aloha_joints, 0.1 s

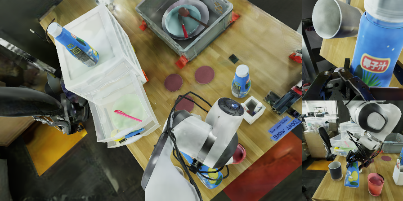R joints -18 30 3 -110 11 111 93, 480 -82 113, -41 35 -85, 77 -36 -52, 67. Camera 467 -203 979, 26 35 -90, 11 -94 -33
[-0.319, 0.529, 0.050, -1.919, 0.190, 1.930, 1.630, 0.80]

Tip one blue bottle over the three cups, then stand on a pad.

[-0.223, 0.680, -0.014, -1.737, 0.084, 1.813, 1.901, 0.32]
